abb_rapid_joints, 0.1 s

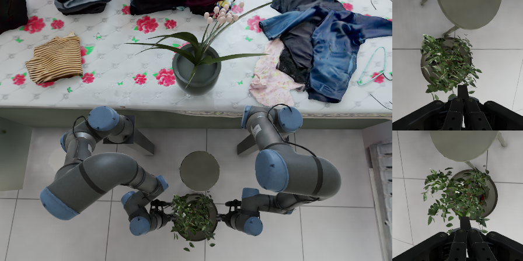R joints 83 -129 -125 -14 69 172, -458 -134 -113, 0 36 -93, 0 -93 -36, 0. L joints -232 -131 -124 -2 106 -141, -459 133 -112, 0 -36 -93, 0 -93 36, 1. Camera -276 8 1126, 24 -1 -97, 0 -100 1
T_ROB_R: MoveAbsJ [83.0,-128.5,-124.8,-14.2,68.9,171.8], vmax, fine, tool0;
T_ROB_R: g_MoveTo 0.0;
T_ROB_L: MoveAbsJ [-231.9,-131.5,-123.8,-1.7,106.3,-140.9], vmax, fine, tool0;
T_ROB_L: g_MoveTo 0.6;

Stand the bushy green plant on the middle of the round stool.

T_ROB_R: MoveAbsJ [83.1,-131.2,-123.3,-13.1,69.1,171.9], vmax, fine, tool0;
T_ROB_L: MoveAbsJ [-232.3,-133.9,-122.2,-1.2,106.2,-141.4], vmax, fine, tool0;
T_ROB_L: g_MoveTo 0.0;
